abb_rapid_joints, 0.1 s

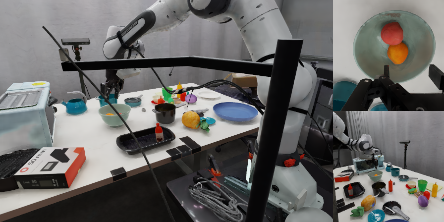R joints 19 34 9 -92 -2 137 -6, 658 342 149, 15 13 -98, -56 83 3, 67. Camera -338 570 485, 82 -44 -38, -48 -88 0
MoveAbsJ [19.0,33.7,9.0,-92.1,-2.2,137.3,-5.6], vmax, fine, tool0;
g_MoveTo 66.7;

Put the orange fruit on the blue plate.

MoveAbsJ [19.8,37.5,8.2,-87.8,-3.9,137.0,-6.2], vmax, fine, tool0;
g_MoveTo 67.1;
